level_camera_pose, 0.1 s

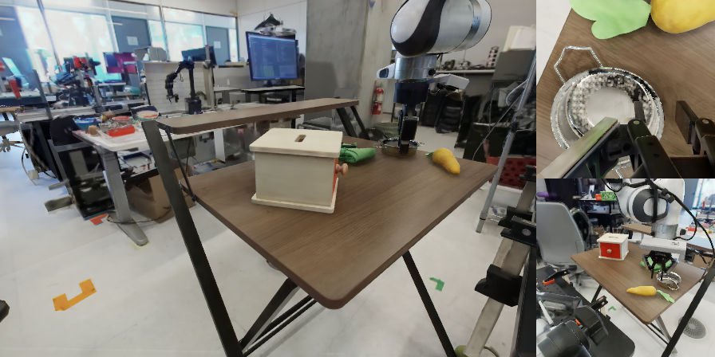R 354 198 671, 3 100 -2, -36 0 -93, 35. Camera 229, -1 38 92, 100 3 0
R588550418503600498464500407035

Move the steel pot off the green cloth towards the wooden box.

R587551419500600500464500407035
